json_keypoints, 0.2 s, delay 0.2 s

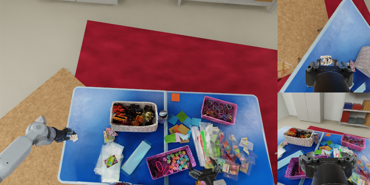R 304 -324 245, 79 20 -58, 27 -96 3, 101. L 414 348 66, 24 -31 -92, 56 -73 39, 42. Camera 50 -28 1434, 44 1 -90, 8 -100 2
{"right": {"points": [209.4, -348.7, 314.9, 287.9, -266.0, 243.8, 320.3, -382.5, 246.9]}, "left": {"points": [385.2, 385.5, 176.3, 431.0, 324.9, 78.3, 396.4, 370.6, 53.7]}}

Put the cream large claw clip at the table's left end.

{"left": {"points": [384.9, 385.7, 154.3, 435.2, 320.0, 58.9, 391.0, 377.2, 28.5]}}
